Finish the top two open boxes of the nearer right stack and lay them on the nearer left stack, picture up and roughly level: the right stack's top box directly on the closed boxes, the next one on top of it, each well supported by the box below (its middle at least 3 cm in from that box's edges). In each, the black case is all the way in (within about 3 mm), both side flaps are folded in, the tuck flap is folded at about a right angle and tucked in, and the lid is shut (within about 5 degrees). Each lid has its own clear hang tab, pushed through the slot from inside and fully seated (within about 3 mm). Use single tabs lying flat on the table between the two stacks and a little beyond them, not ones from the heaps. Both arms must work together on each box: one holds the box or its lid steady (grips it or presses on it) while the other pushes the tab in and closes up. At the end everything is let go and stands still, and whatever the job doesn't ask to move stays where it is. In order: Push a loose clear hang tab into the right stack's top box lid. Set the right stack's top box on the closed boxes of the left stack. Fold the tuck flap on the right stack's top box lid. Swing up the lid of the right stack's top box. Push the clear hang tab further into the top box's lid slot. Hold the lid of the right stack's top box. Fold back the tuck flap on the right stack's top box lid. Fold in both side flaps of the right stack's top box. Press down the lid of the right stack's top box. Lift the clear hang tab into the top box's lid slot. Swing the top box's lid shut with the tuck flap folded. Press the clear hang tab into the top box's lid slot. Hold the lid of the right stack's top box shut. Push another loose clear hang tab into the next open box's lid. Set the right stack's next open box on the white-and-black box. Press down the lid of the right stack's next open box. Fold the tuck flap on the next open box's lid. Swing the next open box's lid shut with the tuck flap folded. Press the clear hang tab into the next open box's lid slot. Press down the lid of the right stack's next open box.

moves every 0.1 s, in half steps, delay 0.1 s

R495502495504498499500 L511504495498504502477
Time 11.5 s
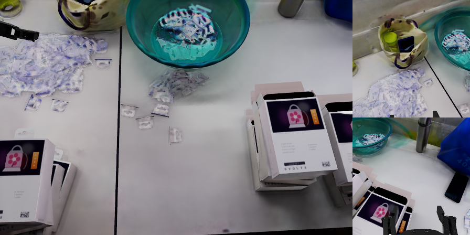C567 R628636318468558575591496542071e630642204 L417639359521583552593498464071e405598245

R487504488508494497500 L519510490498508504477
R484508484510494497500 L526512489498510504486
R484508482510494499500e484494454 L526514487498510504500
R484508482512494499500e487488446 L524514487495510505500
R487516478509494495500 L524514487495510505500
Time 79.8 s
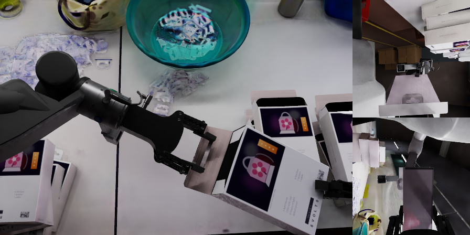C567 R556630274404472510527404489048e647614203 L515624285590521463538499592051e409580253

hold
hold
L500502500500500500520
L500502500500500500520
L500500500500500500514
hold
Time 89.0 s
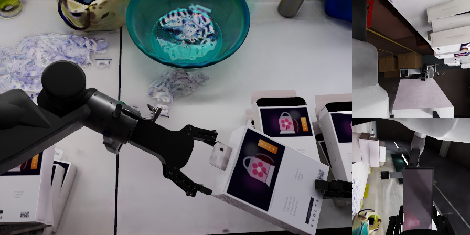C567 R557630274404472510527404489048e647614203 L518624279589529464538500593070e408578249

L474490513
L474490513
L483492510
L484496514500496504500
L480500518495492507500
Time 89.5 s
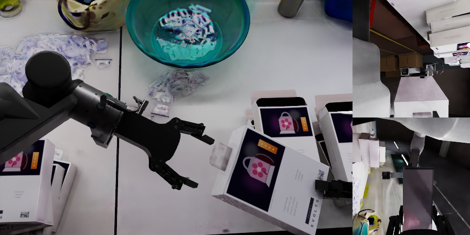C567 R556630274404472510527404489048e647614203 L513622281588529463538500592070e407578247

L477500521495490507500
L484500512498492504500
L490504515495488505500
L489510521491484511500
L487510523490482513500
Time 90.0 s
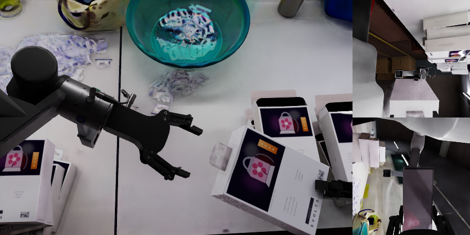C567 R556630274404472510527404489048e647614203 L509623286590533470529507595070e406578244

L489510525490480513500
L489510523490480513500
L489510523490482513500
L489508523490482513500
L489510525490480513500e494510487
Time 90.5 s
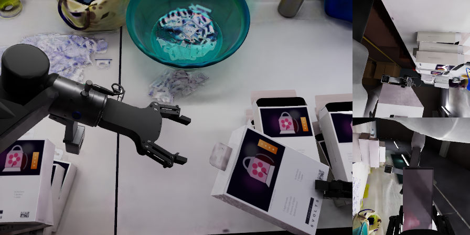C567 R556630274404472510527404489048e647614203 L506626292589542482511519598070e404578241

L489510523490480513500e494510487
L489510523490480513500
L489510523490480513500
L489508523491482511500
R488502501 L489510521490482513500
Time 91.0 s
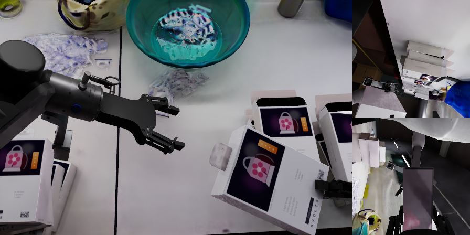C567 R556630274404472510527404489048e647614203 L503628299586551494490528596070e404578239

R478502501500498500490 L487512523490480513500
R476500501 L489510523490482513500
R473500503500498498490 L492510519491484511500
R471500503500498498490 L492508519493484511500
R472498501500496498490 L490508519493484511500
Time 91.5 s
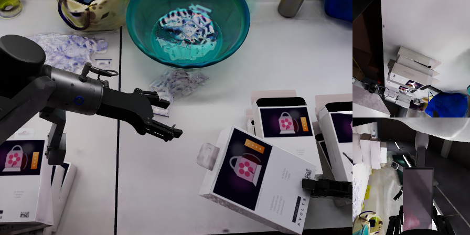C567 R551631275404473509526404489048e647615206 L500631305580560503471534589070e404577240

R474500501 L492506515493488509500
R471500503502496498490 L494506515495490509500
R471500503 L494506515495488509500
R471498504 L494504515495488507500
R471498503500498500490 L494504513495490507500
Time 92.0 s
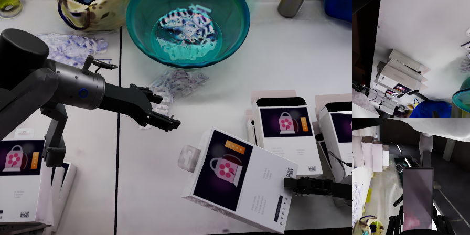C567 R544632275403475506524404489048e647617210 L498633309574567508458536583070e405575241

R469498502 L492506515495490507500
R480496502502498500490 L495502509497494506500
R481496504502498500490 L495502509497492506500
R475500503500498498490 L494504513495490507500
R471498503 L494506513495490507500
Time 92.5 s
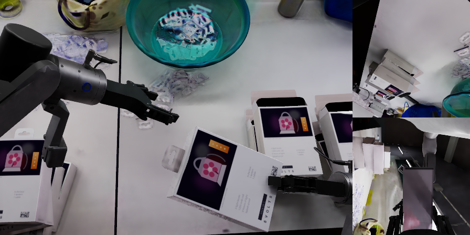C567 R538632276403477505523403489048e646622213 L496635312569571511449537577070e406574242

R469496502500496500490 L494506515495488507500
R469498502 L494506515495488509500
R481496504 L495502509497494506500
R482496502502498500490 L495502509497494506500
R475500503 L495504511495490507500
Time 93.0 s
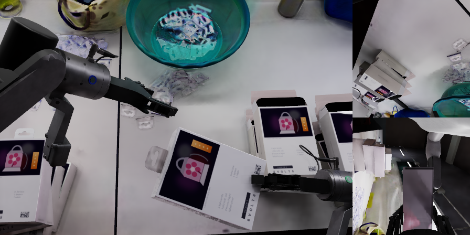C567 R531633276403478503522403490048e643628215 L495636315563576514440537571070e407572245

R469498502500498500490 L494506513493490507500
R469496502 L492506513493490507500
R469496502500498498490 L490508515495488509500
R482496502 L495504509497492506500
R482496500 L495504509497494506500
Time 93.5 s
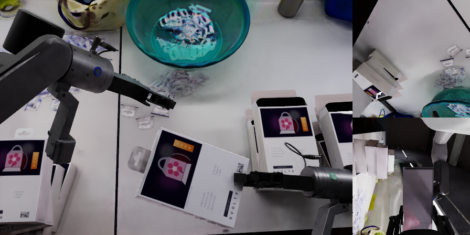C567 R525633277402480502520402490048e640633217 L493638318557581516431536563070e409569247

R474500501500496500490 L492508513495490507500
R469498502 L492508515493488509500
R471496506 L492508513493490509500
R471500504500498498490e487516521 L492506515495490509500
R481500504e494508517 L493504509497494506500
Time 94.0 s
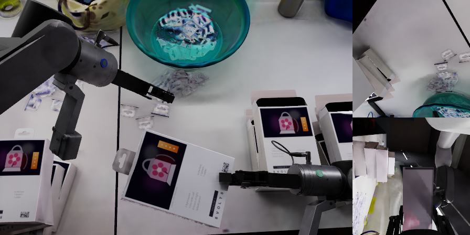C567 R518633277402481500519402490048e637638220 L492639321550585516423535554070e412566250

R481500504 L493504509497494506500
R475500505498500500490 L493506511495490507500
R469500504498498500490 L492506513495488509500
R469500504 L492508515495488509500
R469498504500498498490 L490508515495488507500
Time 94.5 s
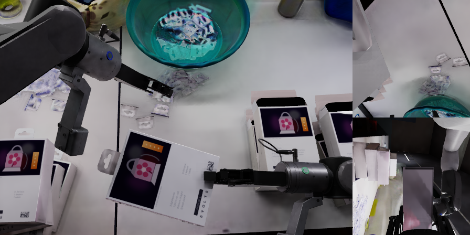C567 R512634278401483498517402491048e634642224 L490641324544588517417532546070e415563253

R481498504 L493504511497494506500
R482498502 L493504511497494506500
R475500503498498498490 L493506511495490507500e510500515
R469500502 L492506515493488509500e512500518
R469498504 L494506513493490507500
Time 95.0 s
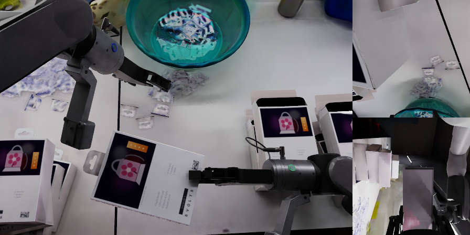C567 R506634278401485497515401492048e630646227 L488642327537591517412529537070e419560256

R469500502498498498490 L494508515495490507500
R479500503 L495506509497492506500
R481498504 L495504509497492506500
R475500503498500500490 L492504513495490507500e512502516
R469500502498498498490 L490506517495490509500e514504520
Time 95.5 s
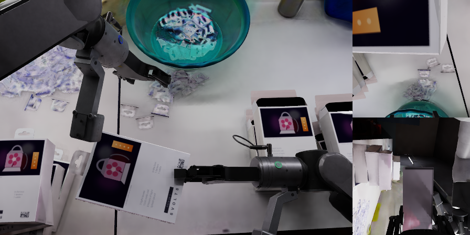C567 R500634279401487496513401493048e626649230 L487643330531594515407526528070e423559259

R469498502 L494508513493490507500
R469500504500498498490 L494508513493488507500
R480500502 L493506509497492506500
R480498502498500500490 L493504511497494508500e504510513
R473500503496500498490 L492506513495490507500e508512517
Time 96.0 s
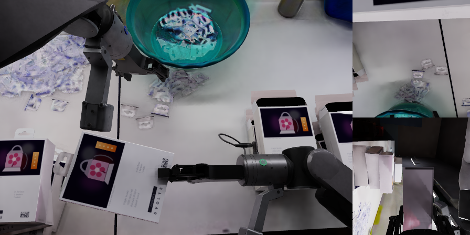C567 R493635279401489495511401493048e621652234 L485645333523596513404521518070e427558263

R468498500 L496508514493490505500
R469498502498498498490 L492508513495490507500
R470500500 L490508515495488509500
R480498502 L495506509495492507500e506512515
R478498501498500498490 L493504511497492508500e504518515
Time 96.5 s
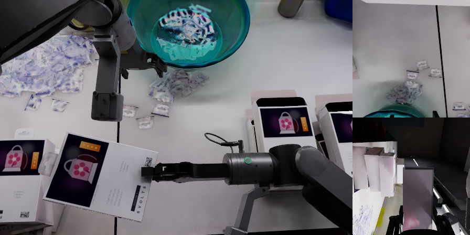C567 R487635279401491494509401495048e616654237 L484646336516598510401515508070e431558267

R473500503 L497506512496490503500
R470498500 L494506515495490507500
R470500500498498498490 L492508515493488509500
R468500500 L492510515493488509500e518516520
R478496501 L493508511497494506500e502522514
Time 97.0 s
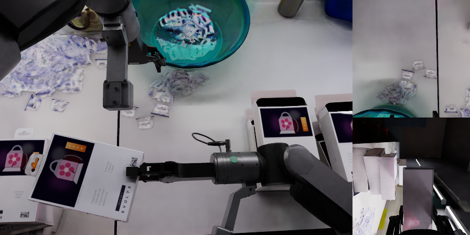C567 R480635279400494494507400497048e611656240 L482647339509599506400509498070e436559271

R478500499 L499506508496494503500
R473502503498500498490 L495506511495490505500
R470500500 L492508515495488507500
R470496500 L490510513493488509500
R468500500498500500490 L490508515495488509500
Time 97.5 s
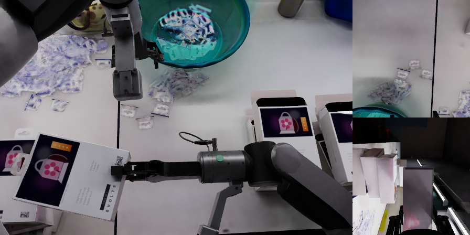C567 R474635279400494494506400498048e606658242 L481649342504600502401504490070e439562275

R478500501 L495506511497492506500
R480500500 L496504503
R474502501
R468500500
R468500500500502502490
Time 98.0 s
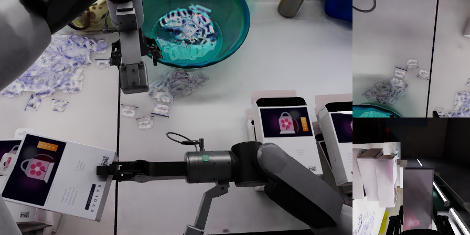C567 R468635279400495494505400498048e600659244 L480650344500600501401501485070e443562277

R468500500e468510496
R478498497
R478500497
R474504499498502500490
R468504500
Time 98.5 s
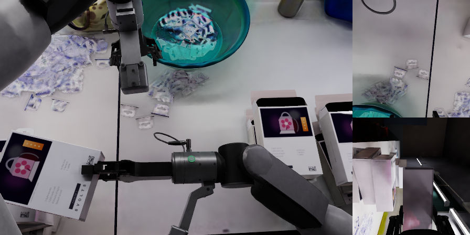C567 R462635280400494496506400498048e594661244 L480650344500600500401500485070e443562277

R468500498
R474500499500502502490
R474500501
R470502500
R468502500
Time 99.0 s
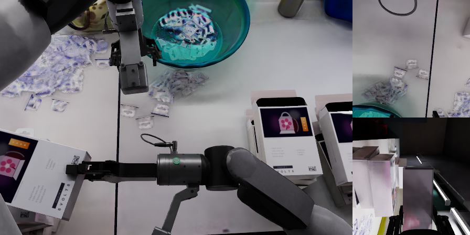C567 R455636280400494498506400499048e589661245 L480650344500600500401500485070e443562277

R470500500502502500490
R478500499
R480500500e493494521
R479502503498500500490e495490528
R479506503
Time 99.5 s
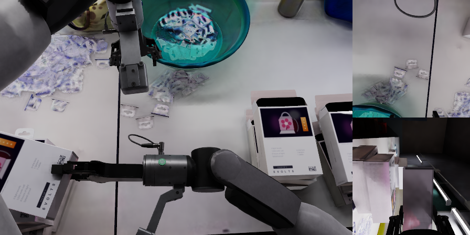C567 R449636280400494499506400498048e584661247 L480650344500600500401500485070e443562277

R482506502500500496490
R486500500
R488500502
R486502502e497490522
R486502502498500498490e499490526
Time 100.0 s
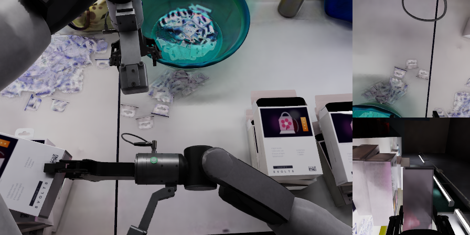C567 R446637281400495499505400499048e582660250 L480650344500600500401500485070e443562277

R488504501
R490504503
R488502502
R490500503
R490502501500500498490e501490522
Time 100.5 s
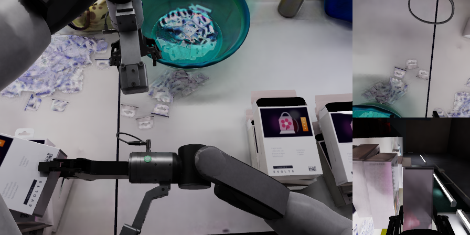C567 R443638282400497499503400499048e582659253 L480650344500600500401500485070e443562277

R490502501e503488527
R492502503
R492504503500500498490
R490502503
R488502501498500498490
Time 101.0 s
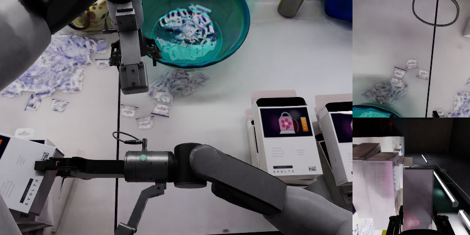C567 R441639282400498499502400499048e581657257 L480650344500600500401500485070e443562277

R490502501e497488522
R490500501e499486524
R494502501
R498502502
hold
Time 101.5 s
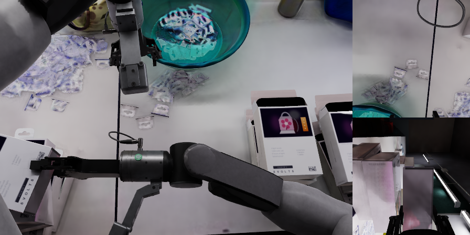C567 R439639282400499499501400500048e581655259 L480650344500600500401500485070e443562277

hold
R498502498
R500506496
R500508496
R500510496e507494509
R501510494e509494511
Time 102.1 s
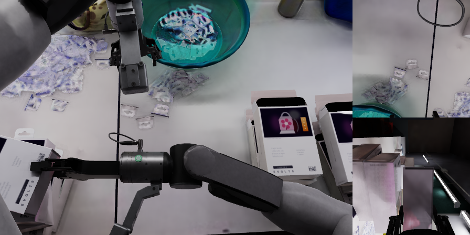C567 R439640282400499499501400500048e581655259 L480650344500600500401500485070e443562277

R502510496
R500508498
R500508500
R500510500
R500508500
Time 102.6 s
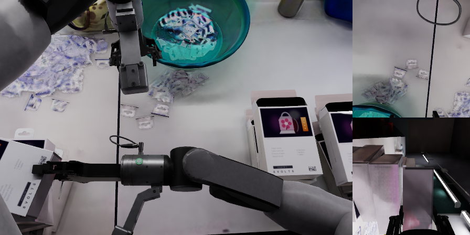C567 R439642281400499499501400500048e582655261 L480650344500600500401500485070e443562277

R500510498e505492511
R500510498e504492513
R500512502
R500508502
R500508500
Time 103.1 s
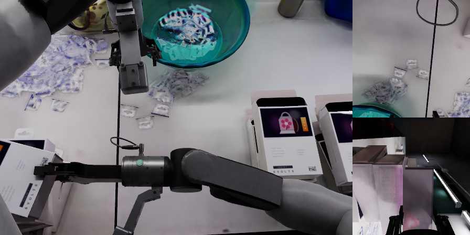C567 R439644281400499499501400500048e583654262 L480650344500600500401500485070e443562277

R500508500
R500510500
R500510500
R500512500e503494508
R500514500e503494510
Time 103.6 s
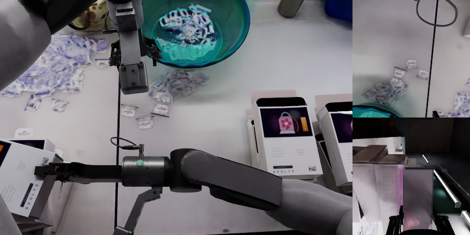C567 R439644281400498499502400500048e583654262 L480650344500600500401500485070e443562277

R500514500
R500500500500500500490
hold
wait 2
R500502500500500500523
R500502500500500500523
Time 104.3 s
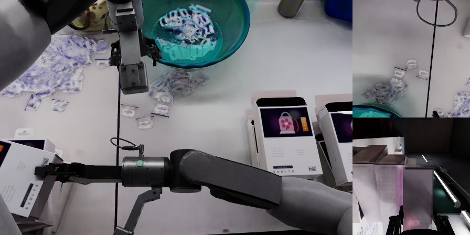C567 R439644281400498499502400500048e584653263 L480650344500600500401500485070e443562277

R500502500500500500520
R500502500500500500506
hold
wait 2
R512502499
R524502501
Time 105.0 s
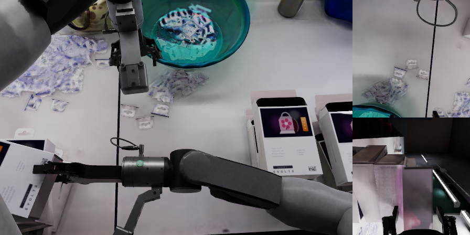C567 R440644281400498499502400500069e584653263 L480650344500600500401500485070e443562277

R518500500
R518496500
R525494497
R530494500
R530496500
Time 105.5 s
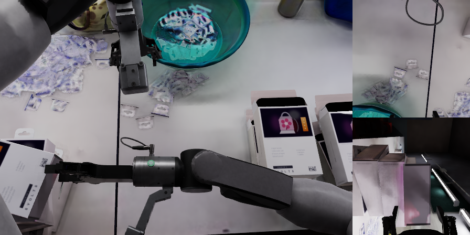C567 R445644281400498499502400500069e589653262 L480650344500600500401500485070e443562277

R526496499
R553472498
R579446500
R595434502
R595436500
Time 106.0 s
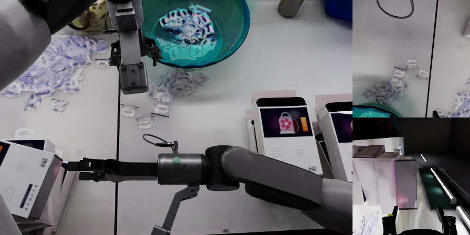C567 R458637281400498499502400501069e601651261 L480650344500600500401500485070e443562277

R595436500
R595436502
R558460503
R520486502e513496492
Re497506494
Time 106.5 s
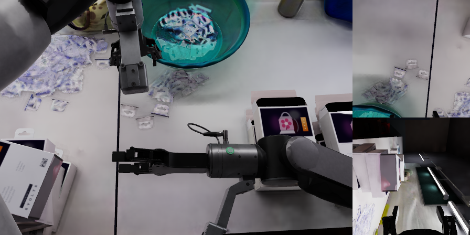C567 R477625282400498500502400500069e618644258 L480650344500600500401500485070e443562277

R499498496
R499498496
R500498496
hold
hold
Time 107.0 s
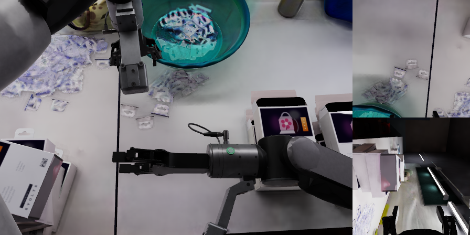C567 R477624281400498499502400500069e618644257 L480650344500600500401500485070e443562277

R503498504e502500496
R516498514500504502500e508504485
R535496528497508506500e520506468
R556500539497510510500e530506449
R573504545497514510500e538504436
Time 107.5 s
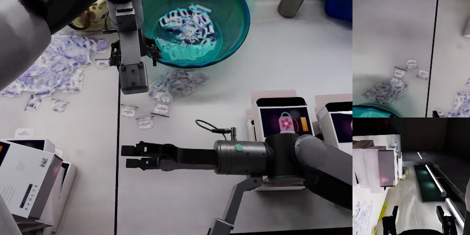C567 R482623285400494502506400500069e620645253 L480650344500600500401500485070e443562277

R591516550497516508500e544500423
R603520543497514508500e547492415
R612528536498514504500e549482411
R616536524498514498500e551470412
R616536510500510496500e551460416
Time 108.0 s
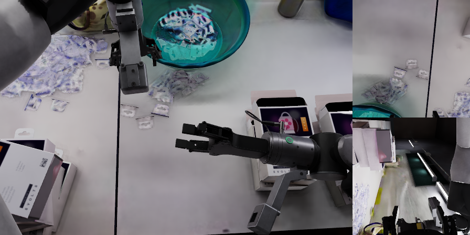C567 R506625294402487513513401500069e631643235 L480650344500600500401500485070e443562277

R610532491501504494500e548450423
R601530482499500490500e545444433
R590528473499498488500e541438443
R577520465499494488500e536438454
R561516461498490488500e530442467
